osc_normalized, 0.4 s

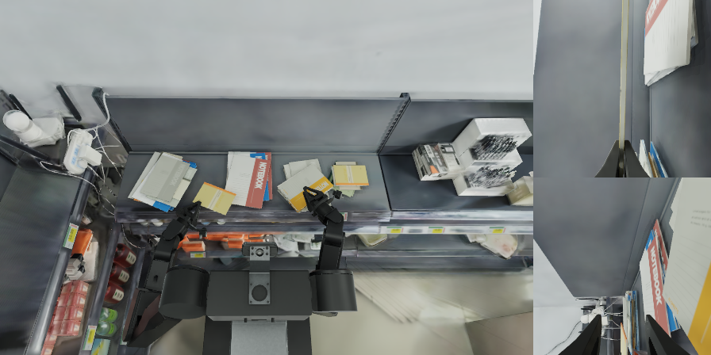R 429 -187 124, 81 58 -10, -6 -8 -99, 33. L 387 243 92, 85 -52 -3, -3 1 -100, 3. Camera -149 4 1238, 50 -3 -87, -1 -100 3

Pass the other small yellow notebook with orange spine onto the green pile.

[-0.011, 0.545, -0.005, 0.103, -0.108, 0.357, 0.33, 0.371, -0.526, 0.064, 0.006, -0.009, -0.260, 1.00]
